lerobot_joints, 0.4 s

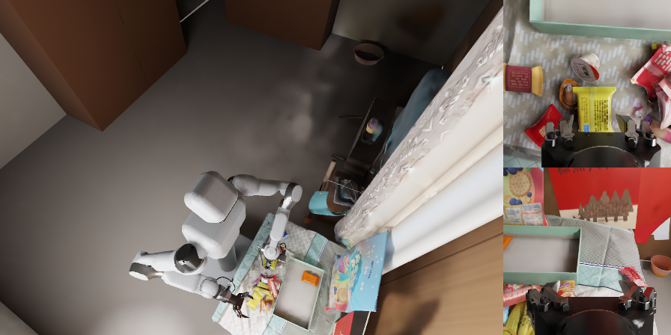R joints -113 72 28 123 11 -14 5, 302 -214 163, 81 10 -57, 13 -99 1, 88. L joints 11 -56 74 -101 -136 -1 -64, 264 84 17, 0 -1 -100, 17 -99 1, 64. Camera 367 -347 1858, -25 47 -84, 88 47 0
{"right_j1.pos": -113.4, "right_j2.pos": 72.3, "right_j3.pos": 28.1, "right_j4.pos": 122.8, "right_j5.pos": 11.3, "right_j6.pos": -14.2, "right_j7.pos": 4.5, "right_grip.pos": 100, "left_j1.pos": 11.1, "left_j2.pos": -55.9, "left_j3.pos": 74.3, "left_j4.pos": -100.6, "left_j5.pos": -135.9, "left_j6.pos": -1.1, "left_j7.pos": -63.5, "left_grip.pos": 73}

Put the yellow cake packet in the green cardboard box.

{"right_j1.pos": -113.4, "right_j2.pos": 72.3, "right_j3.pos": 28.1, "right_j4.pos": 122.8, "right_j5.pos": 11.3, "right_j6.pos": -14.2, "right_j7.pos": 4.5, "right_grip.pos": 100, "left_j1.pos": 11.2, "left_j2.pos": -56.0, "left_j3.pos": 74.3, "left_j4.pos": -100.5, "left_j5.pos": -135.8, "left_j6.pos": -1.1, "left_j7.pos": -63.4, "left_grip.pos": 64}
